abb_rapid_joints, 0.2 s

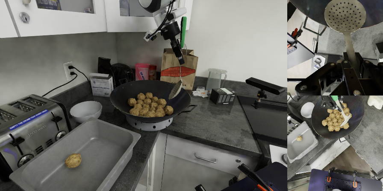R joints 21 13 -22 -99 -17 94 130, 547 -77 343, -27 -35 -90, 79 -61 1, 18. Camera 47 362 492, 80 -39 -46, -44 -90 1
MoveAbsJ [21.4,12.5,-21.6,-99.3,-17.3,94.4,129.9], vmax, fine, tool0;
g_MoveTo 17.6;

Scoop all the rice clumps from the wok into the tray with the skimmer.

MoveAbsJ [21.2,11.5,-22.4,-105.3,-23.1,103.1,129.5], vmax, fine, tool0;
g_MoveTo 0.0;
